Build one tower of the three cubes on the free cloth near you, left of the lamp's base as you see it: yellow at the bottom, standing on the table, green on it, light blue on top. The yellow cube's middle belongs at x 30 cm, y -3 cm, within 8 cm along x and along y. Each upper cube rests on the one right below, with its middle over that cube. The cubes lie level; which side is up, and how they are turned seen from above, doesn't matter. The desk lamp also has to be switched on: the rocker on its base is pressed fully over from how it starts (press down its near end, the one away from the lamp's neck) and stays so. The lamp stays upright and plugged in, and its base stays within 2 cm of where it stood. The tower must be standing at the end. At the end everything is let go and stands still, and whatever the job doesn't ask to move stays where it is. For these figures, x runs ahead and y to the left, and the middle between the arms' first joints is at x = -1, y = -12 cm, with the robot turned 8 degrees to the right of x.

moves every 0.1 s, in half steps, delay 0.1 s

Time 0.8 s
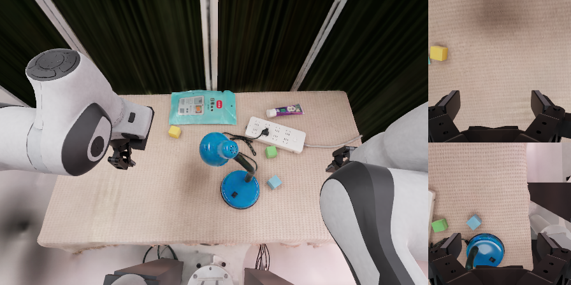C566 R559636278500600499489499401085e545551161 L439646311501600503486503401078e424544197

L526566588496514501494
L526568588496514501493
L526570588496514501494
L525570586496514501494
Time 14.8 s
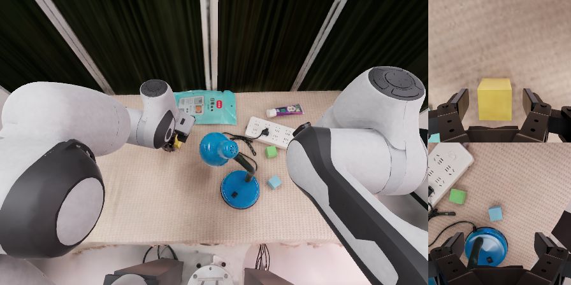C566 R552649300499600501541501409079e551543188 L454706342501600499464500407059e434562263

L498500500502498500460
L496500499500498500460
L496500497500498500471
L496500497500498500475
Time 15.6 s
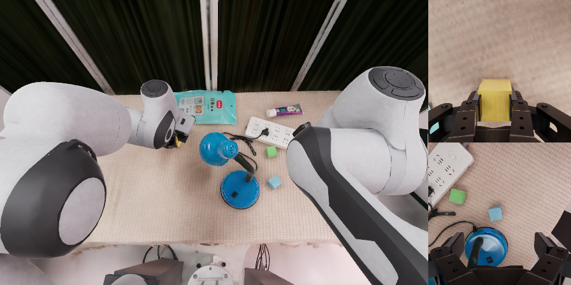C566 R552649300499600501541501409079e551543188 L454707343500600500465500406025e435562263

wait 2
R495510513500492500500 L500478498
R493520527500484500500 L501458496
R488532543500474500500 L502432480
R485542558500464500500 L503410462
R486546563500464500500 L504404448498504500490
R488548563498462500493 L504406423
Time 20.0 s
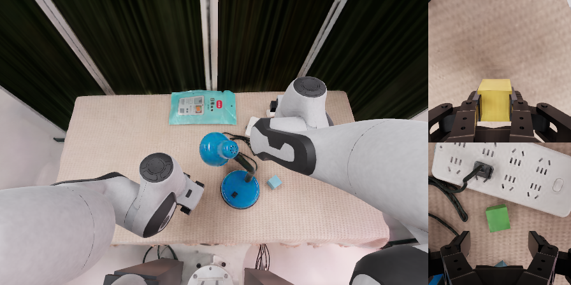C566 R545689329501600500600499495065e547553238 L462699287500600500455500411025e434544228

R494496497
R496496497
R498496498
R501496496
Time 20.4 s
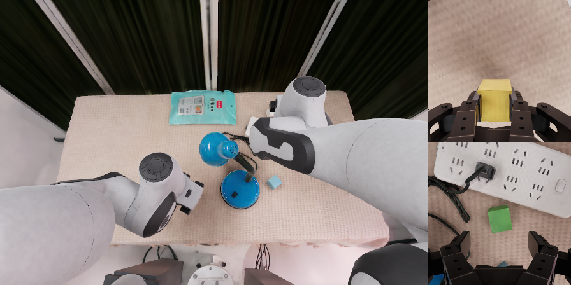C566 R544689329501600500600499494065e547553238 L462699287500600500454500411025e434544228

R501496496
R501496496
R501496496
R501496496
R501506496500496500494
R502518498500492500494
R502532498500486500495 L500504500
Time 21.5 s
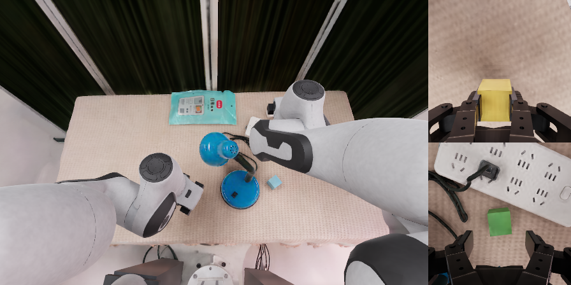C566 R545693329500600501600500505059e547554240 L462700287500600499454500411025e434545229

R500558498498494500500 L504528501
R498550500 L502524502
R500542502 L501520504
R499534504 L499514504
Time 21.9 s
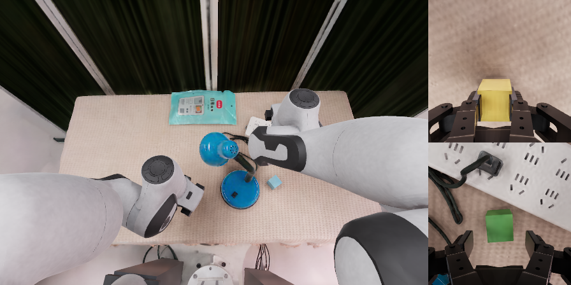C566 R545700328500600500600500508059e547557245 L462704286501600499453499412025e435546234

R501530504 L499512506
R501526504 L499508506
R501524506 L499506504
R499522506 L499506504
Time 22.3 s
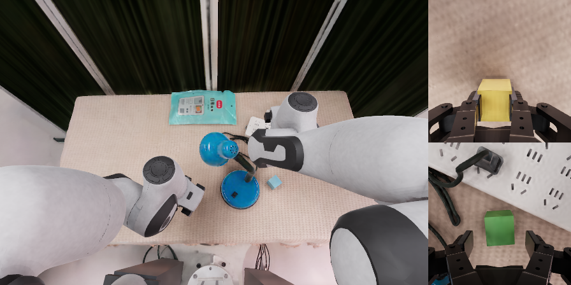C566 R545702328500600500600500508059e547558246 L463705286501600498453499412025e436547236

R499522506 L499504504
R499520506 L499504504
R499518506 L499504504
R501518506 L499502504
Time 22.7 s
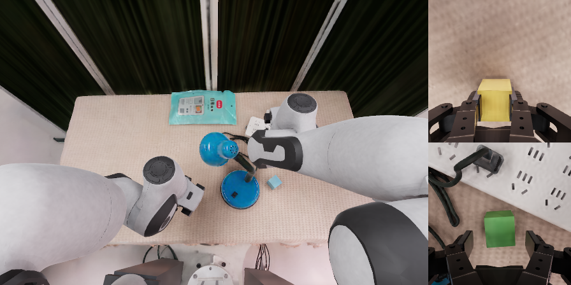C566 R545704328500600500600500508059e547559247 L462706287501600499453499412025e436547237

R501516506
R501514506500498500460 L502502500502500500535
R501510506500498500460 L504500499502502500535
R501506506500498500460 L505500497500502500535
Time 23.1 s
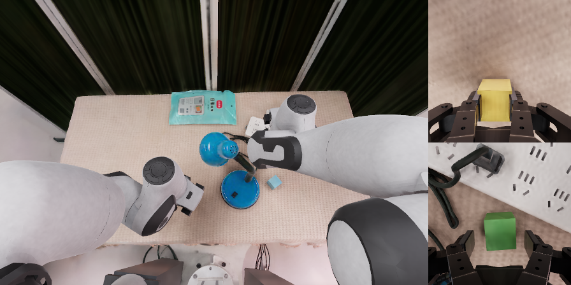C566 R545705328500600500600500508049e548560248 L462706287500600500454500411029e436547238

R501500504500500500460 L503500496500500500527
R502498502500500498475 L502500498500500500514
R500498498500500498475
R501498496500500498475
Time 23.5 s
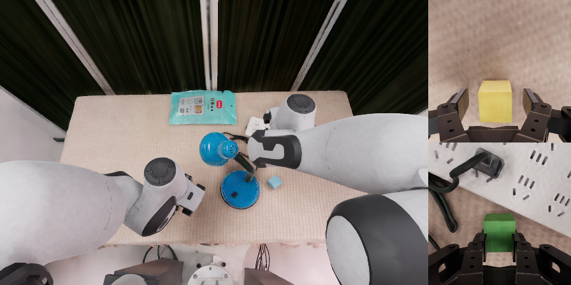C566 R545706329500600500600500508024e548560249 L463706287500600500453500412060e436547238

hold
hold
hold
hold
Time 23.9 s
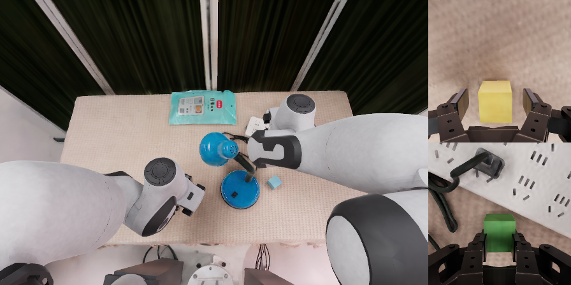C566 R545706329500600500600500509024e548560249 L463706287500600500453500412060e436547238

hold
hold
R498478491 L498476500
R495456485 L498452500
R492418464500496500490 L484412509
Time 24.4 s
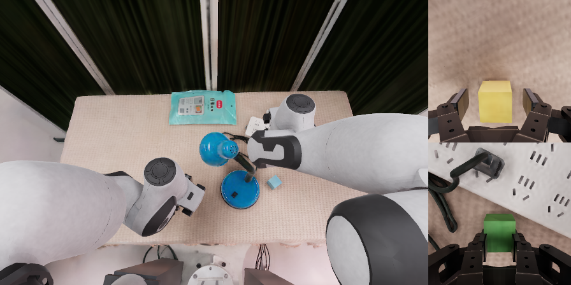C566 R545705330500600500600500509024e548560248 L463706287500600500454500411060e436547237

R489384441498492500490 L466374520
R491364409498484500490 L430358536
R493358385498476500490 L402356545
R496394402498478502490 L417394529
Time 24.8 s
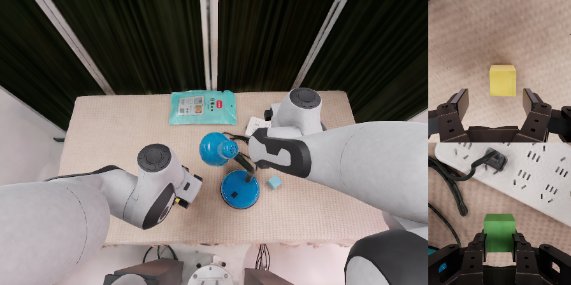C566 R544693325501600501599499512024e548553238 L459694292499600499454499411060e432544225

R496416404498478502490 L418422513
R494434409498478502490 L425442500
R491438409498476502490 L420450495
R492452425498480502490 L434458492
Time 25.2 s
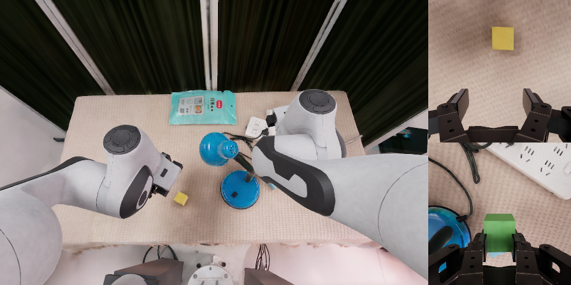C566 R543680314501600501598499521024e548546221 L447683297499600501455500411060e427542213

R482448423498478502490 L429454489498506500508
R474446420500476502490 L422450483500506500508
R465442412499472504490 L410446481500506500508
R469452425499478504490 L424452480
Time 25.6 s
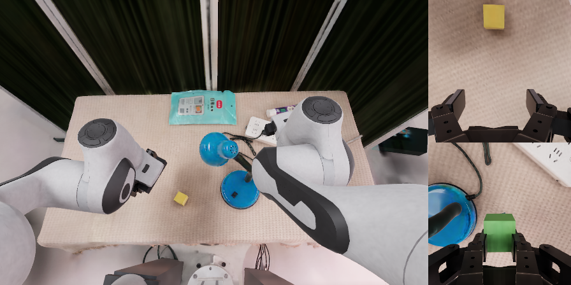C566 R542674305502600501595498530024e548543209 L437679298500600500456500410068e425542208

R457456425499476504490 L422452473500506500505
R445462425499476504490 L420454469500506500505
R431464422497472506490 L411454463500508502505
R441470434497478506490 L429460466500508500500
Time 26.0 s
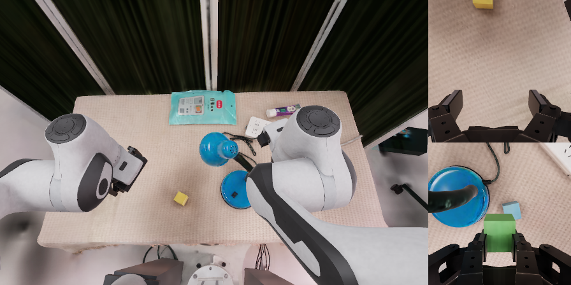C566 R536669296503600501592497539024e548542198 L425675298500600500456500410073e424543202

R434476439499476506490 L428460462500506500505
R427480442499476508490 L424460459500506500505
R416484440497472507490 L414460458500506500500
R430486448497478507490 L432464461502508500500
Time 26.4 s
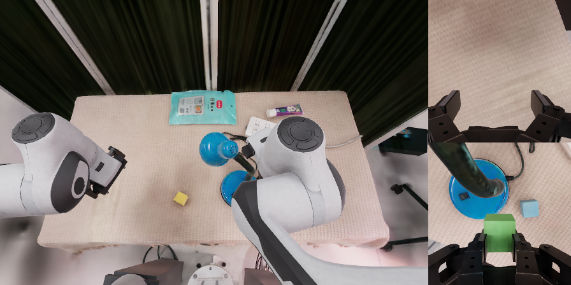C566 R526666289503600501586497550024e549543190 L412671295500600499456499410078e423544197

R427492454497478506490 L432462461502508500505
R422496459497476506490 L430462461500508500505
R410500459497474506490 L421460457500508500500
R425500466497478507490 L436464462500506500500
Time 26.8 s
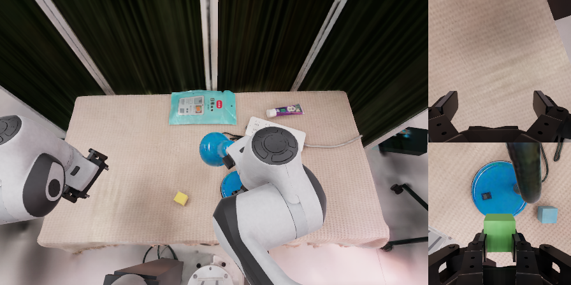C566 R516666285503600502581496558024e549543188 L403668293500600500456500410083e423544193

R422508473497478507490 L434462463500506500500
R418514483497478507490 L432460463500506500500
R405520488497474507490 L424458461500508500500
R420520491495478507490 L441464467500508498500
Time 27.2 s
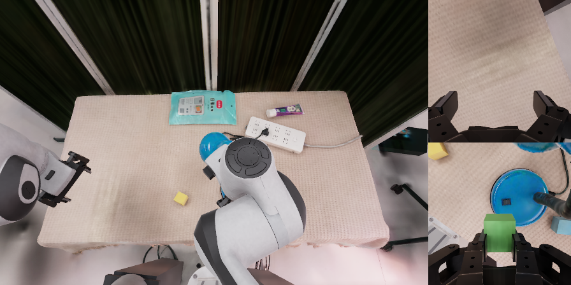C566 R506667282503600503575496566024e548543189 L391665290499600500456500410083e423545190

R413524498493478507490 L453468469500508498500
R407528505493478507490 L465470471500508498500
R397530509493476507490 L467472471500508500500
R413526506493480505490 L477474473500508500500
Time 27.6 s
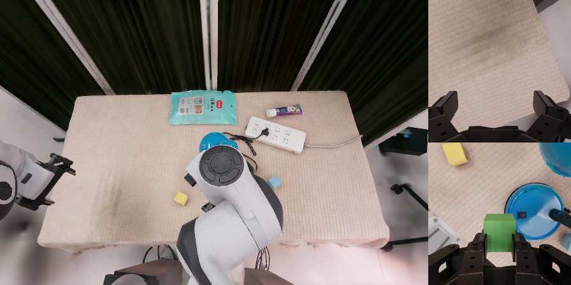C566 R496670281502600503568496573024e545542194 L383663287500600500456500410083e423545189

R413530510493480505490 L488476475500508500500
R412534512493478503490 L498480477498508498500
R405538517495476503490 L502480480498508498500
R424532514496480501490 L504482480500508498500
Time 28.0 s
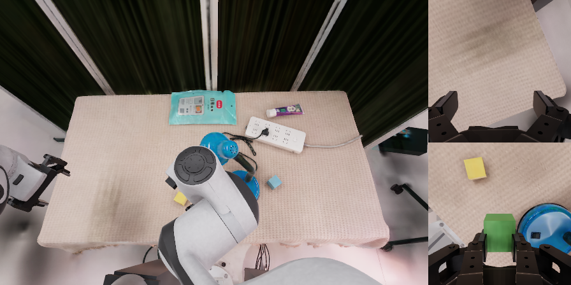C566 R484674281501600502561498579024e541543203 L380662287500600500456500410083e423545189

R426536515496482501490 L503482482500508498500
R432536516496484501490 L503482484
R434534516496486501490 L504486489
R436532515496488501490 L503492493
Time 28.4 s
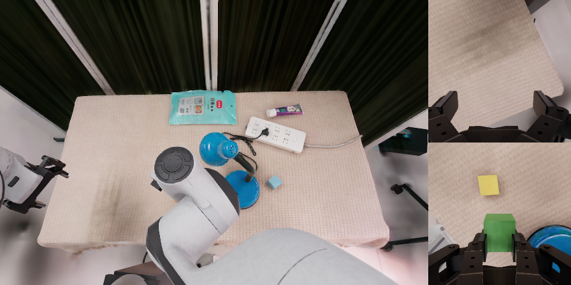C566 R475678283501600502554498584024e536545212 L380660285500600499453500412083e424546187

R443528512498490502490 L505500497
R457520510498494502490 L507506497
R466518508 L504508499
R472516507498496502490 L504506501
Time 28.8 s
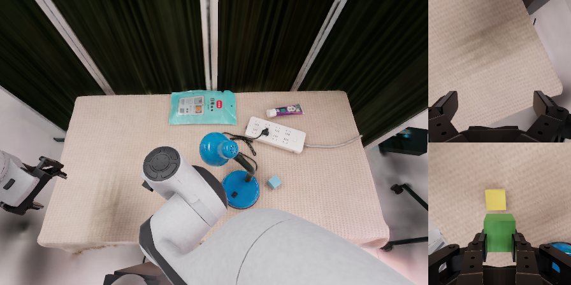C566 R469682284500600501549499587024e533547218 L380659284501600500453500412083e424547185

R474516507 L501504504
R473516505 L499502504
R473518505498496500490 L499502506
R473518505 L497502504
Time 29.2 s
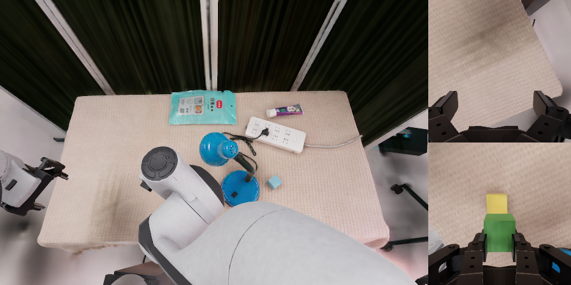C566 R467684284500600501548499588024e532548221 L381660284501600500452500412083e424547185

R475516505 L497502504
R479512506 L497502504
R483508505 L497502504
R485504505 L499502504
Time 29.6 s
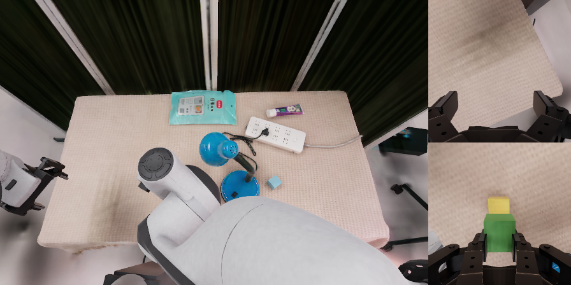C566 R466686284501600500547499588024e531549223 L381660284500600500453500412083e425547185

R485502503
R487502504
R492502501
hold
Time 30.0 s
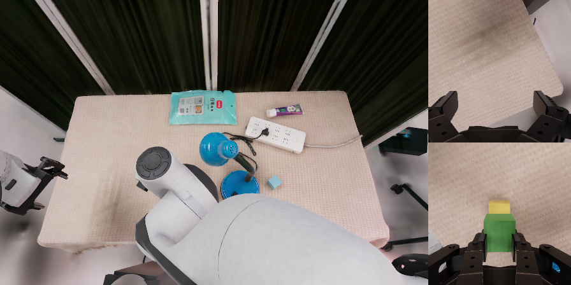C566 R464686285500600500547500588024e530549224 L381659284500600500453500412083e425547185

hold
hold
hold
hold
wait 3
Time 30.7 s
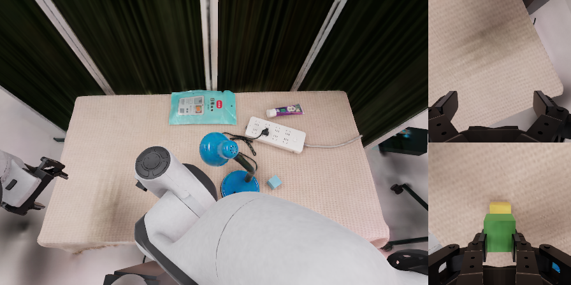C566 R464687285500600500547500588024e530549225 L381660284500600500453500412083e425547185

hold
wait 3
R500506500
R500514500
R496524501
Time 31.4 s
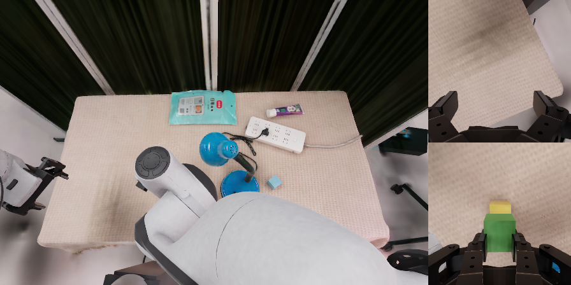C566 R464687285501600500547500588024e530549225 L381660284500600500453500412083e424546185

R494534501
R492540501
R487540502
R487536506
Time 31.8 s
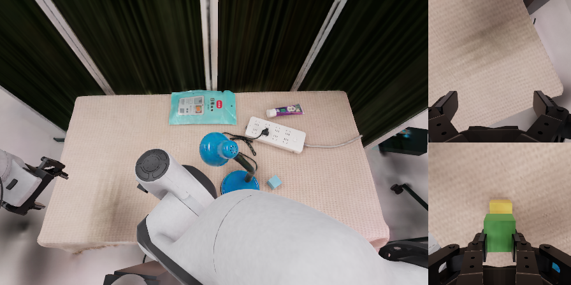C566 R464690284502600499547500588024e529550226 L381660284500600500453500412083e424546185

R489532506
R490526508
R490522508
R492518509
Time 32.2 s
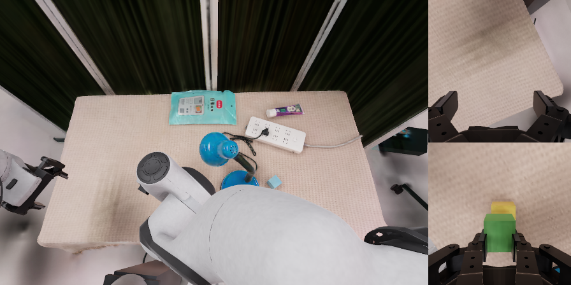C566 R464694284502600499547500588024e528552229 L381660284500600500453500412083e424546185

R492516509
R492514509
R492514509
R492512509
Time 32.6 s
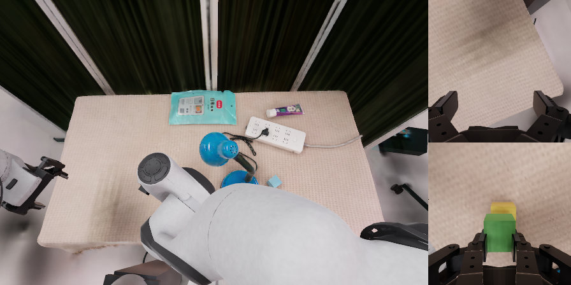C566 R464695284502600499547500588024e527552230 L381660284500600500453500412083e424546185

R492512509
R492512509
R492510509
R493510507502500502535
R495508503502498502535
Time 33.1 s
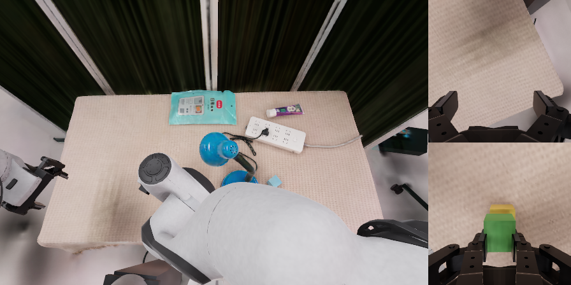C566 R463695285501600500547500588024e527553231 L381660284500600500453500412083e424546185

R498504502502498502535
R500500500500500500525
R502498500500500500512
R502496500
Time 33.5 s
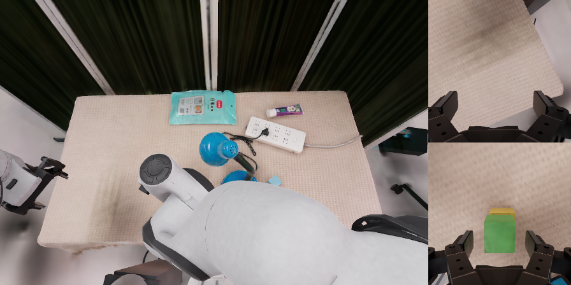C566 R463697285500600500547500588059e526553231 L381660284500600500453500412083e424546185

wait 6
R502474498
R504452499
R524416492500502500500
R544386484498504500500
R580380474498508500500
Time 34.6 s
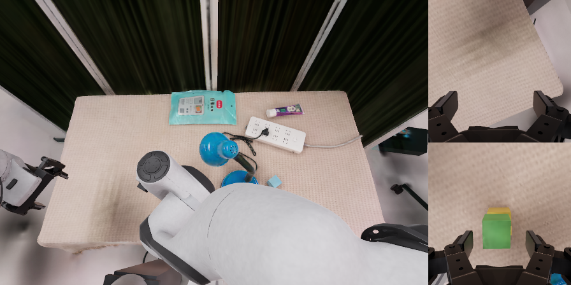C566 R463691286500600501548499588060e528551228 L381660284500600500453500412083e424546185

R614386464500512500500
R628412459500512500500
R628436455500512502500
R620450457500512502500
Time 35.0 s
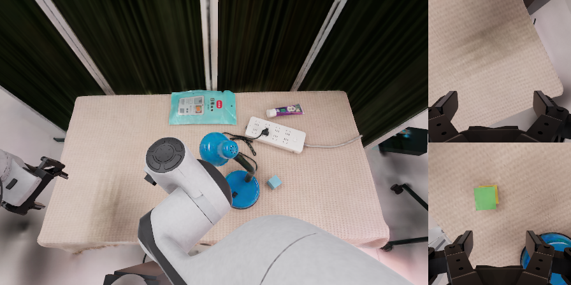C566 R475675285501600501554499584060e536545212 L381660284500600500453500412083e424546185

R586470465500508502500
R583474471498508502500
R582474473497508504500
R594472477497510504500
